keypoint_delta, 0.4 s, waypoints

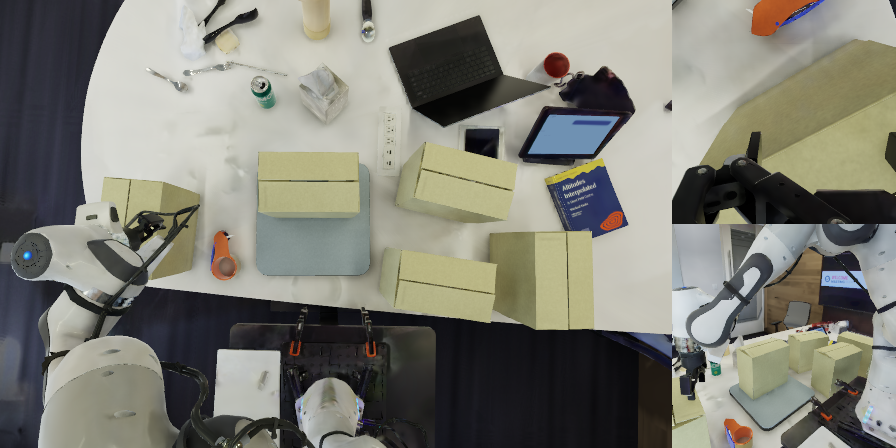R -452 832 -6, -1 100 5, -61 3 -80, 88. Camera 1107, 2 100 4, 100 -2 0

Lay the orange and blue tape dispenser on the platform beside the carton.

R611580443540503450461497573
